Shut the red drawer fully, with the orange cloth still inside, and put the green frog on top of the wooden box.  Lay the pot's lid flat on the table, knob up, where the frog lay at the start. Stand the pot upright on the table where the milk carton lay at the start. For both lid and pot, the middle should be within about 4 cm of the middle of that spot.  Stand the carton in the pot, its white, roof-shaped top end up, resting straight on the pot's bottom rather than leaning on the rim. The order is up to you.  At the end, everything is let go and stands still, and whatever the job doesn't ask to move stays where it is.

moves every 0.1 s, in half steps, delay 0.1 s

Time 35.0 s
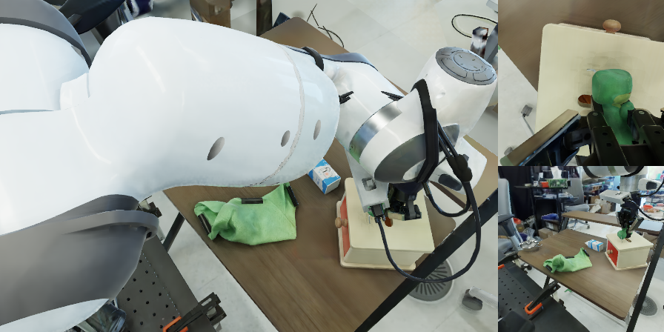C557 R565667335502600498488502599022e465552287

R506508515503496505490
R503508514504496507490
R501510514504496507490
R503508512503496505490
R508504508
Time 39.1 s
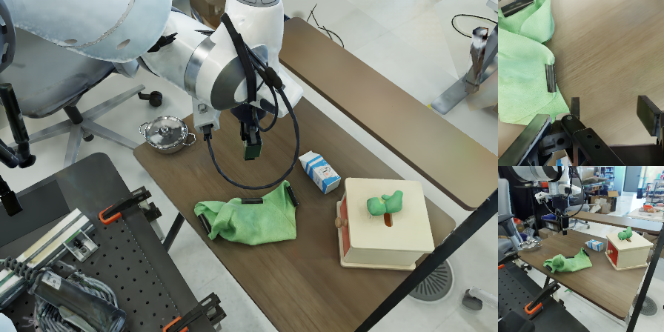C557 R497669373496600499486501599060e443530301

R352520577502500491500
R352522579502500491500
R358520578504500491500
R366522576504500491500
R388520567505500493500
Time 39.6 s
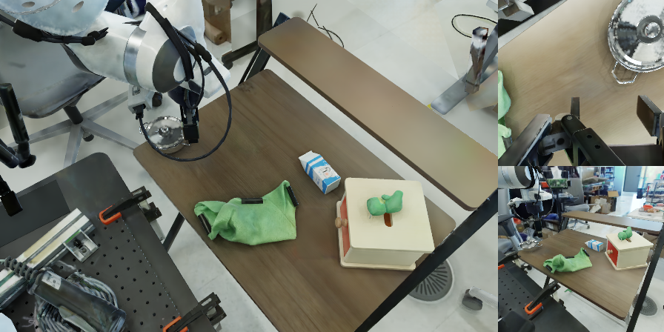C557 R466674387497600497485502599060e435529310

R409520558505502493500
R443518546505502495500
R467518534505502495500
R489514525507500494500
R503512520507500494500
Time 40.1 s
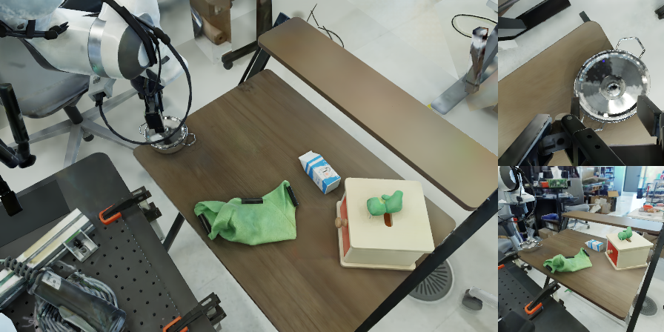C557 R450676395497600497486503599060e429529316

R506510517507500494500
R506508517505500495500
R502508518505500495500
R502508518505500495500
R500508516505500497500
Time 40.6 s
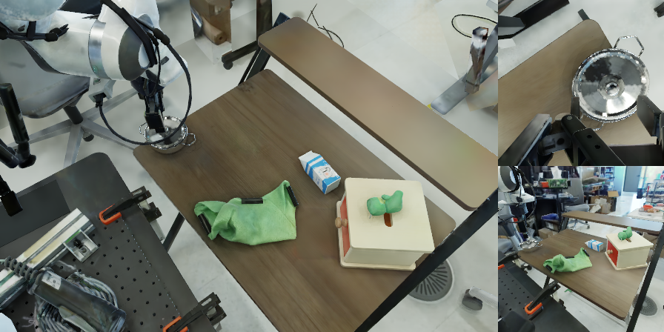C557 R450677395498600498486502599060e429530317

R501506512
R502504508
R505500503
R505498503
R503498503
